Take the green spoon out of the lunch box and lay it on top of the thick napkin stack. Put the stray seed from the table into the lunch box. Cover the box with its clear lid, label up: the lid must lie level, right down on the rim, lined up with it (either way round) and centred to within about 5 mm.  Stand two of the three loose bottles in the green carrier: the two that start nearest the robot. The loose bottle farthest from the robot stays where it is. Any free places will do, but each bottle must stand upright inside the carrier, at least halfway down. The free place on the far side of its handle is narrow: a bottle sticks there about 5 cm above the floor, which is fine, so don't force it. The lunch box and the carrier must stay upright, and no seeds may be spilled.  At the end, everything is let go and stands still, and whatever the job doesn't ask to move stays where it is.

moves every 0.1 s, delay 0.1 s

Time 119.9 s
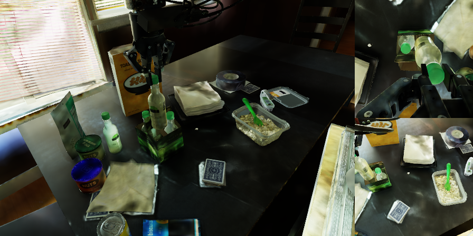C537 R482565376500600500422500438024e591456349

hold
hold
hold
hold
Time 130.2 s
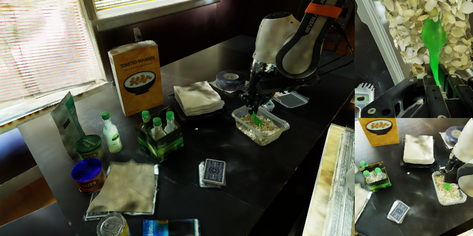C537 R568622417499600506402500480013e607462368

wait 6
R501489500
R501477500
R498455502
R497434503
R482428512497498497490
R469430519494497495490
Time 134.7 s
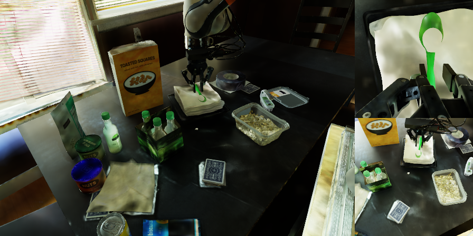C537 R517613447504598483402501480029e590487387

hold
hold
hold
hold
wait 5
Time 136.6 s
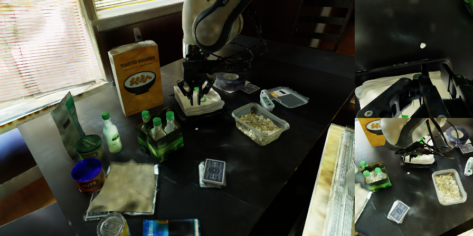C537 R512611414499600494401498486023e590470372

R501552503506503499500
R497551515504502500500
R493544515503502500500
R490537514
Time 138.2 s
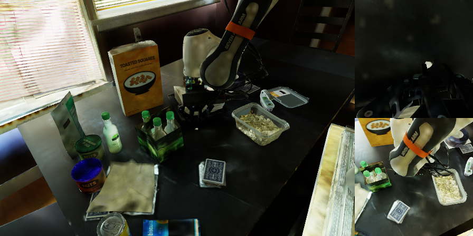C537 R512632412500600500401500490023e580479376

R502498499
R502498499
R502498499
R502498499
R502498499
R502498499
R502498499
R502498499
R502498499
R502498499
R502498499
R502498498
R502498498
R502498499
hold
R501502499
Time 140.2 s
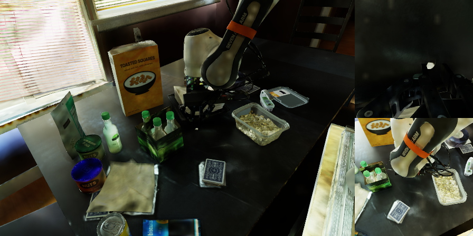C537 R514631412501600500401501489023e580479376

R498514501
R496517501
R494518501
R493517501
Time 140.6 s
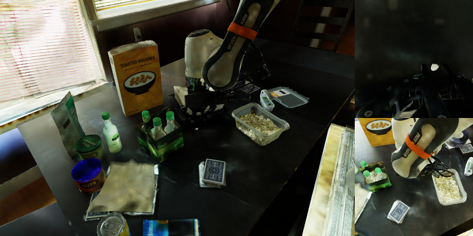C537 R515633411502600499401502489023e580479376

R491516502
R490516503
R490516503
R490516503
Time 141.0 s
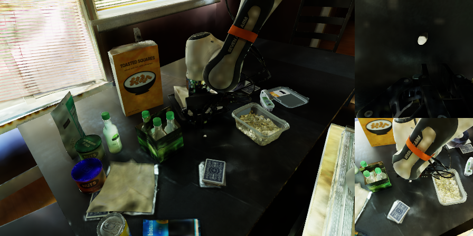C537 R516634411502600499401502489023e580480377

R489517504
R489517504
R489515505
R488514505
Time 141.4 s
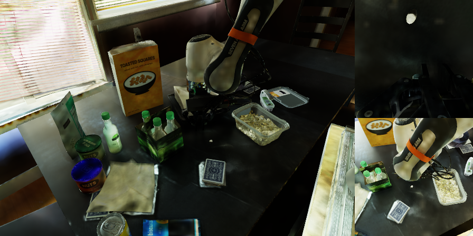C537 R516636411502600499401502489023e579481377

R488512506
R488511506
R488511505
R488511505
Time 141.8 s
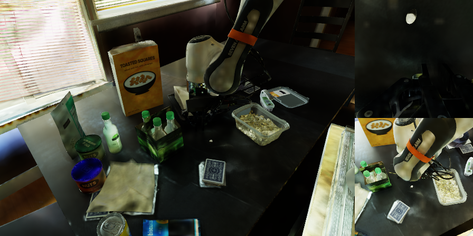C537 R516636411501600499401501489023e579482377

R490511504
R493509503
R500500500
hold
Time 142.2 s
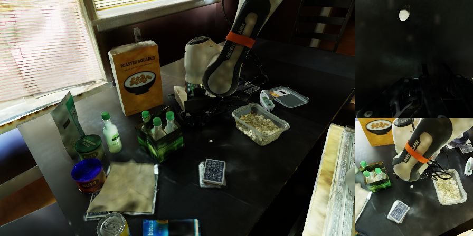C537 R514637411500600500401500489023e578483378

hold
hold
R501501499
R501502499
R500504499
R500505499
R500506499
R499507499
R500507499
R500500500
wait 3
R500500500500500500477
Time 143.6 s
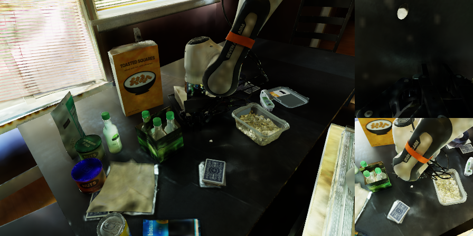C537 R514637412500600500401500490023e578483378

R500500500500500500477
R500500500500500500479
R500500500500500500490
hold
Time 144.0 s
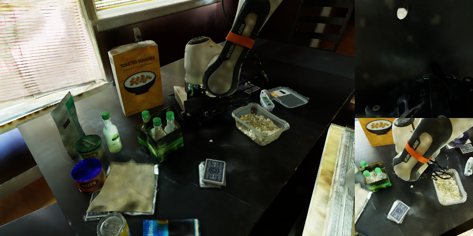C537 R513637412500600500401500490000e578483378

hold
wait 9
R502490498500502500514
R503481495500504500500
R514479478500510500514
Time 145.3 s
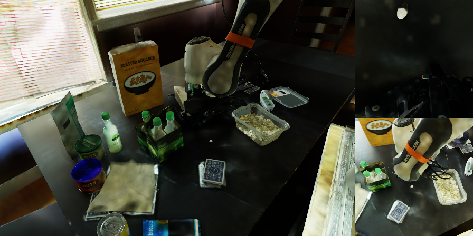C537 R513637412500600501400500491012e578482377

R526479460499515500500
R533482449499515500506
R535484447499513499505
R531485457500510499507
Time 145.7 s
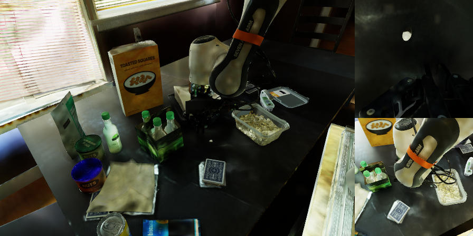C537 R518635404499600500400499502019e579478374

R525486468501508500500
R517487480501505500500
R512488489501503500500
R508489494
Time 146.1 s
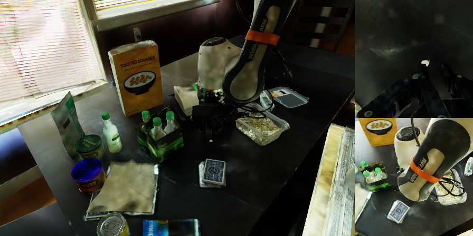C537 R523634396500600499400500509024e579474370

R505490496
R505491496
R504492496
R504493496
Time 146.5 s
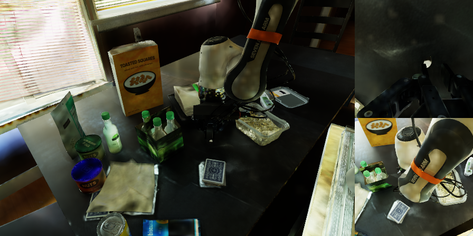C537 R524633395500600500400500509024e580473369

R503494497
R501497498
hold
hold
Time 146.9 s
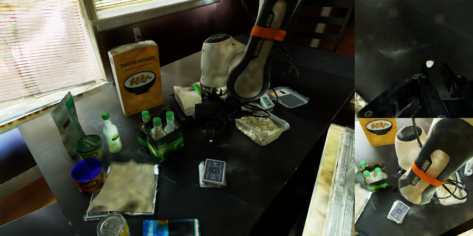C537 R525631394500600500400500510024e580471367

R499502501
R499502501
R499502501
R499502501
R499502501
R499502501
R499502501
R499502501
R499502501
R499502501
R499502501
R499502501
R499502501
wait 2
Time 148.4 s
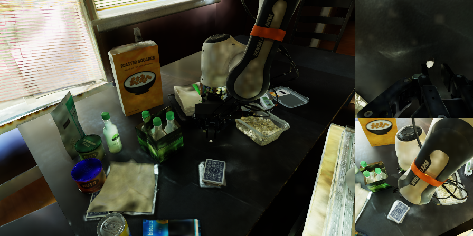C537 R525631394500600500401500510024e580471367

hold
R500503500
R500506500
R500507500
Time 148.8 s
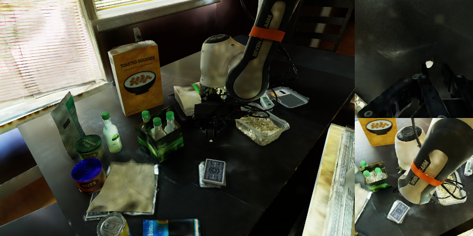C537 R525632394500600500401500510024e580472368

R500508500
R499509500
R499508500
R498509500
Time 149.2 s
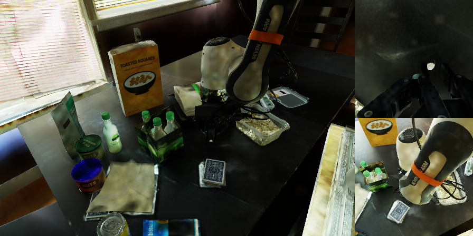C537 R525634394500600499401500511024e579473369

R498509500
R498508500
R499507500
R499505500
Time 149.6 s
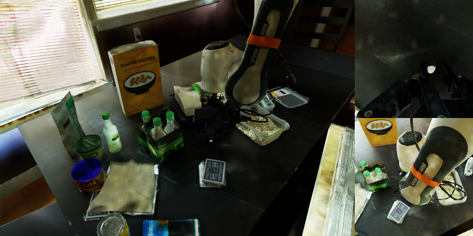C537 R525637394500600499401500511024e577475370

R499504500
R499503500
R499504500
R500504500
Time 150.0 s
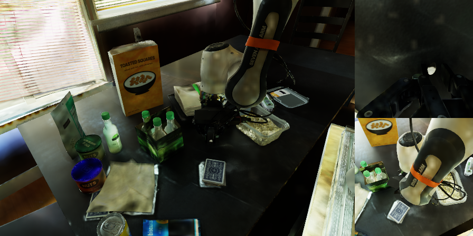C537 R525637394500600499401500510024e577476370

R500500500500500500500
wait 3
R500501499
R501502499
R501503499
R501504499
R501505498
R501505498
R501506498501500499500
R501507498
R500500500500500500500
hold
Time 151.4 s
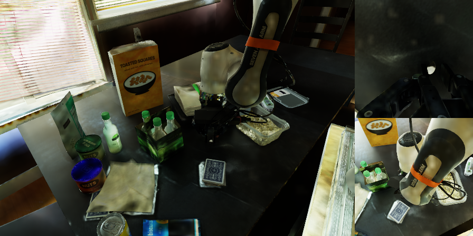C537 R525637395500600499400500510024e577476370

hold
hold
hold
R499500499500500500476
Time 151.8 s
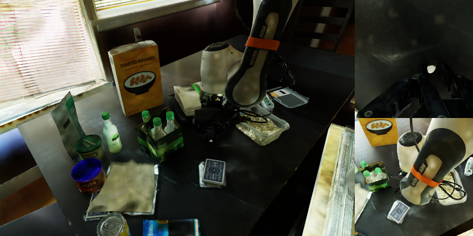C537 R525637395500600499401500510024e577476370

R499500499500500500476
R500500499500500500479
R500500498500500500490
R500500498500500500491
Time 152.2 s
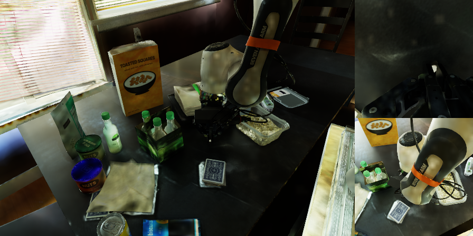C537 R525637395499600499400499509010e577476370

R500500498500501500491
R500500499500501500491
hold
hold
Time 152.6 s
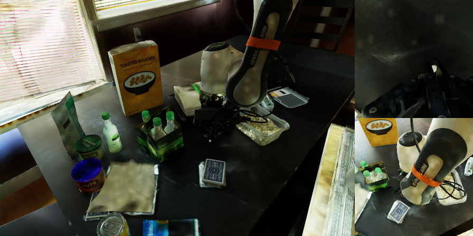C537 R525637395499600499400499510010e577476370

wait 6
R500489499
R500477499
R505456500
R512435503
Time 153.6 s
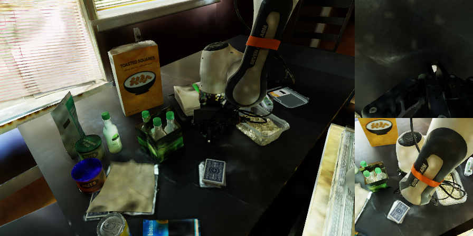C537 R523635394498600499401498510010e580473369

R533423508501494498491
R553419511501486497491
R576434513502477497491
R591450514502471497491
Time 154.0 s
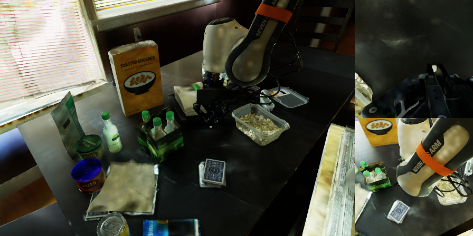C537 R529617398497600499400497502010e592463363

R599469512502471497491
R599482511501473497491
R590490510501475498491
R579493510501476500491
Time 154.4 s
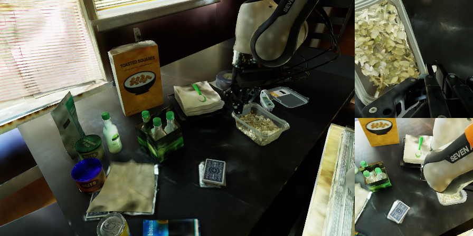C537 R557611404500600498403500476010e604456355

R562496508502476501491
R549498507502477501491
R532500504502482501491
R520502503502486500491
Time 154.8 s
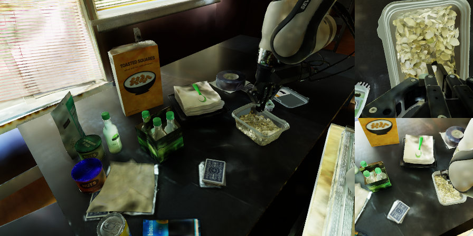C537 R572612406500600498410499456010e609454353

R512500502502491500491
R508499502502494500491
R506498502502495500491
R505498503502496500491
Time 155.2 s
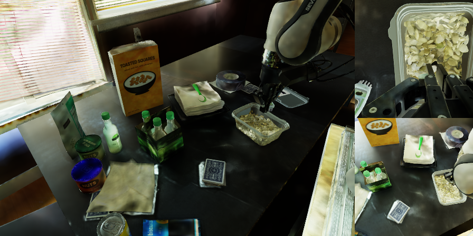C537 R574613406500600498412499452010e610454353

R505498503502497501491
R505498503502497501491
R505498502
R503498501
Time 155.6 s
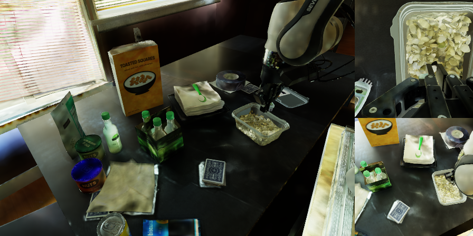C537 R575613407500600499414499450010e610454353

R502497500
R500497500
R500497500
R499497500
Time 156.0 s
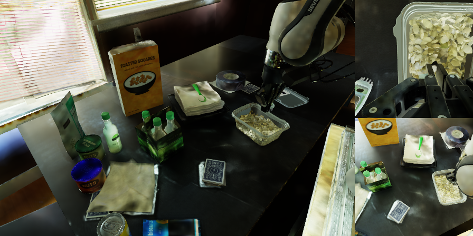C537 R575613407499600500414499449010e611454353

R500498499
hold
hold
hold
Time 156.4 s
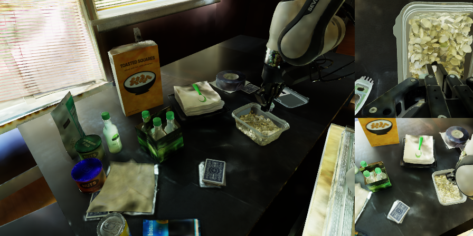C537 R575612407499600500414500449010e610454352

hold
hold
R500510501
R500519502
R499528502
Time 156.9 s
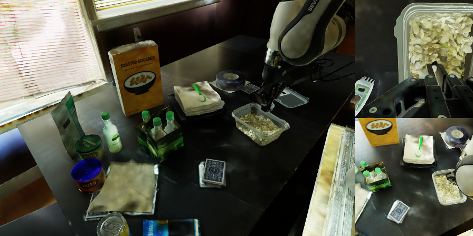C537 R576612407500600501414500449010e610454353

R496536502
R494535502
R492532503
R492524505499502501515
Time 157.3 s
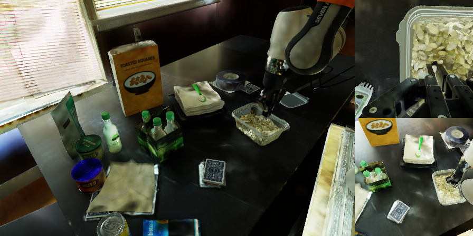C537 R577619406500600501415501448010e609457358

R493517505499502500515
R494511505499502500515
R495509505500502500506
R496508504
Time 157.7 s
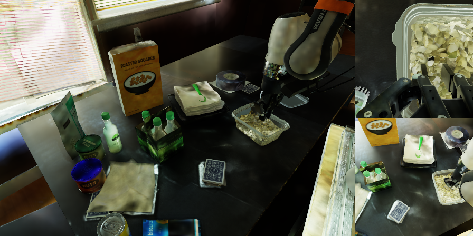C537 R576622406500600500415500448025e608459363

R496508503
R496507503
R496506502
R498504502
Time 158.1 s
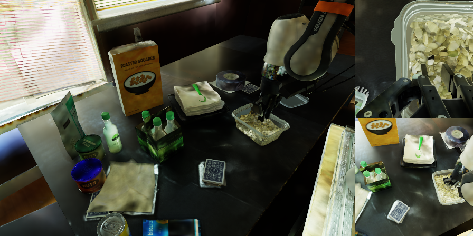C537 R576623407500600500414501449025e608460364

R499502501
hold
R501498500
R501497500
